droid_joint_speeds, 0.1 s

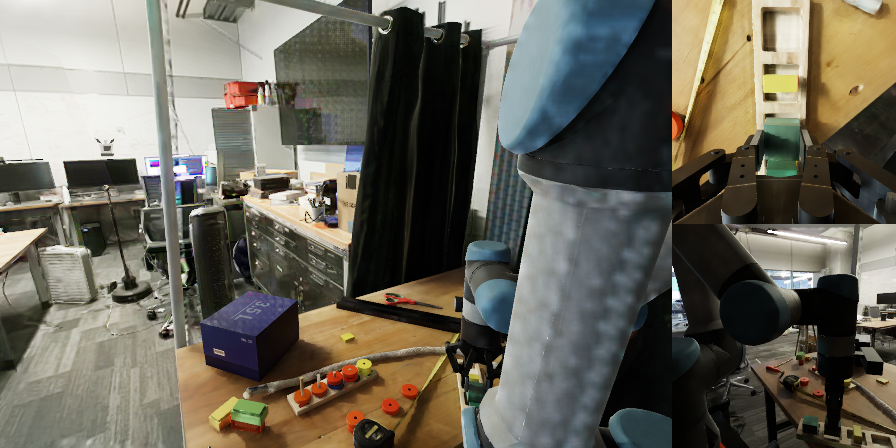R joints -237 -98 147 -139 -90 2, 272 -178 55, 0 0 -100, -86 -51 0, 31. Camera 54 429 552, 70 -67 -25, -70 -71 -2

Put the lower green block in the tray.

[0.00, 0.11, 0.04, -0.15, 0.00, 0.00, 1.00]
